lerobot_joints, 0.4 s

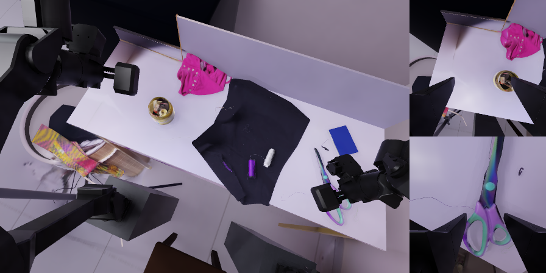R joints -13 98 57 -51 0 -50, 264 -311 23, -4 2 -100, 60 -80 -4, 51. L joints 19 71 68 -57 4 8, 289 336 202, 49 9 -87, 18 -98 0, 86. Camera 99 20 627, 30 11 -95, 37 -93 0
{"right_j1.pos": -13.1, "right_j2.pos": 98.3, "right_j3.pos": 57.2, "right_j4.pos": -51.5, "right_j5.pos": -0.5, "right_j6.pos": -50.1, "right_grip.pos": 60, "left_j1.pos": 19.1, "left_j2.pos": 71.2, "left_j3.pos": 67.6, "left_j4.pos": -56.9, "left_j5.pos": 4.4, "left_j6.pos": 7.7, "left_grip.pos": 100}

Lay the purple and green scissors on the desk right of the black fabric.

{"right_j1.pos": -12.5, "right_j2.pos": 99.0, "right_j3.pos": 56.3, "right_j4.pos": -49.8, "right_j5.pos": 0.5, "right_j6.pos": -49.4, "right_grip.pos": 44, "left_j1.pos": 19.1, "left_j2.pos": 71.2, "left_j3.pos": 67.6, "left_j4.pos": -56.9, "left_j5.pos": 4.4, "left_j6.pos": 7.7, "left_grip.pos": 100}
